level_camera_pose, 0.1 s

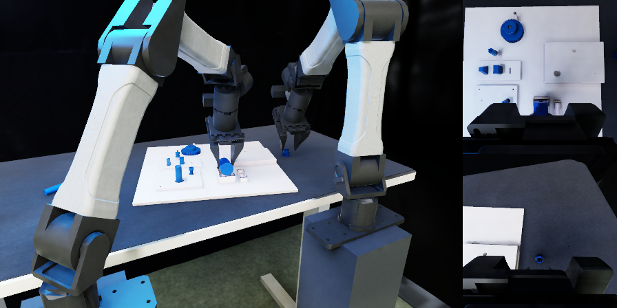R 173 307 882, -10 84 54, 98 0 19, 39. L -18 295 722, -8 93 36, 99 1 17, 29. Camera 344, 0 35 94, 100 1 0
R543577470490584554598500519039 L496574431492593536599501517029

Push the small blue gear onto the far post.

R543579475489581557598500519039 L496574430493593536599501516000
